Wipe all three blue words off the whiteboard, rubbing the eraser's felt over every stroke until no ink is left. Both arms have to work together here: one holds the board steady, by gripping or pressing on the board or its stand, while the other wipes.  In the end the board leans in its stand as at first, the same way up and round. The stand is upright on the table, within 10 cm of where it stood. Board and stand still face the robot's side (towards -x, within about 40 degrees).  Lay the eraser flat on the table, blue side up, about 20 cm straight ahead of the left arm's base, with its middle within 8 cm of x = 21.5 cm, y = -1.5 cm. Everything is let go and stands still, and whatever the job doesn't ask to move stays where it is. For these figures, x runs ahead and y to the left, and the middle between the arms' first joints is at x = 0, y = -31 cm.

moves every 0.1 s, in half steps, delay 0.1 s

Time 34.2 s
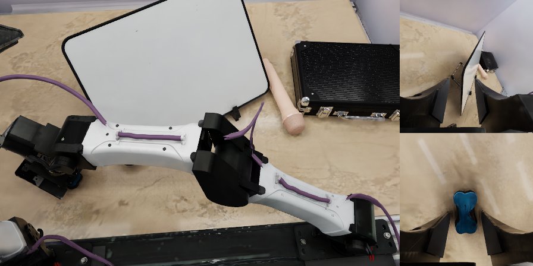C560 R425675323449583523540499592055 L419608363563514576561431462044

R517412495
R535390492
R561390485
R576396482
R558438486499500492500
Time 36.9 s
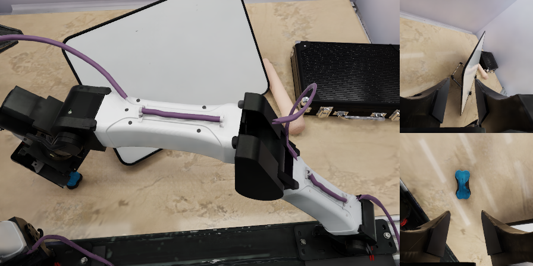C560 R434653320449583524540498592055 L419608363563514576561430462044

R499492502
R499494502
R499492502
R499492502
R499492502
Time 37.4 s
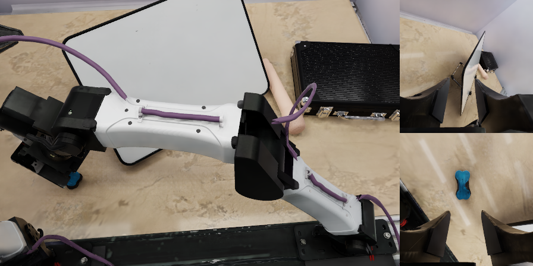C560 R434653320449583524540498592055 L419608363563514576561430462044

R499492502
R499492502
R499492502
R499492502
R499492502
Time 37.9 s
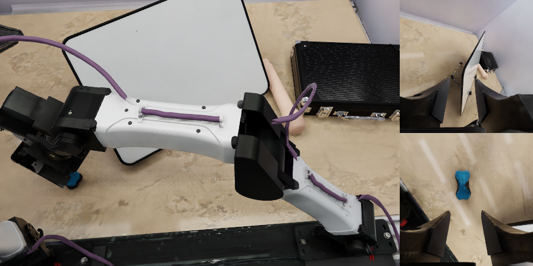C560 R434653320449583524540498592055 L419608363563514576561430462044

R499492502
R499492502
R499492502
R499492502
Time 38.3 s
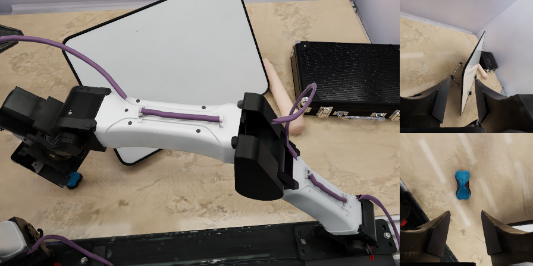C560 R434653320449583524540498592055 L419608363563514576561430462044

done
